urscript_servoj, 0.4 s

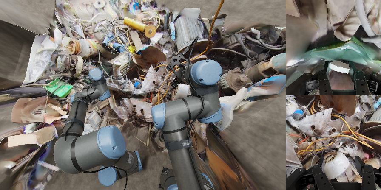R joints -60 -98 -77 -76 85 -32, 623 -31 392, 31 7 -95, 83 -50 23, 61. L joints -55 -116 -106 -25 105 195, 582 546 83, 16 42 -89, -41 85 33, 41. Camera 348 85 1009, 21 6 -98, 26 -96 -1
servoj([-1.0506, -1.7183, -1.3468, -1.3348, 1.4871, -0.5599]) # right
rq_move(76) # right
servoj([-0.9524, -2.0226, -1.8575, -0.4372, 1.8253, 3.4104]) # left
rq_move(134) # left

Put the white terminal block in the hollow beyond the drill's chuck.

servoj([-0.9567, -1.9574, -1.8699, -0.4893, 1.8276, 3.4072]) # left
rq_move(251) # left
